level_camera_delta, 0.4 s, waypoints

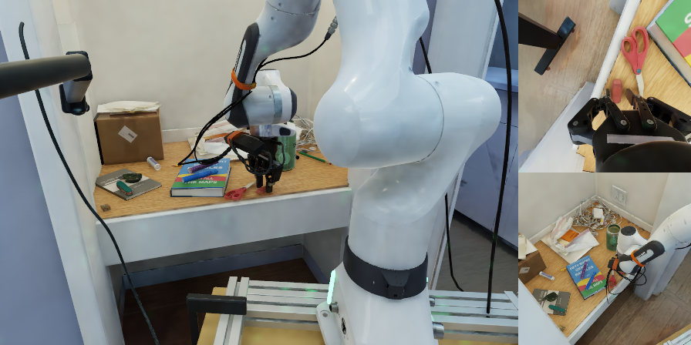R 15 466 988, 0 100 0, -63 0 78, 42. Camera 482, 0 39 92, 100 0 0

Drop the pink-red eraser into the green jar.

R500497499500500500458
